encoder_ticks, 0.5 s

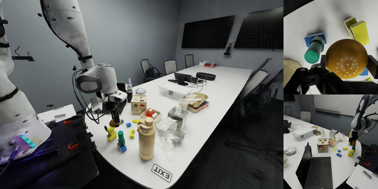R joints -4 18 -8 -157 14 176 -16, 364 -99 161, 1 -1 -100, 19 98 -1, 71. Camera 189 -573 584, 57 69 -44, 77 -64 -1
2006,2255,1957,257,2211,4055,1866,71

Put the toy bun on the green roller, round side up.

1879,2293,1972,309,2215,4029,1784,31
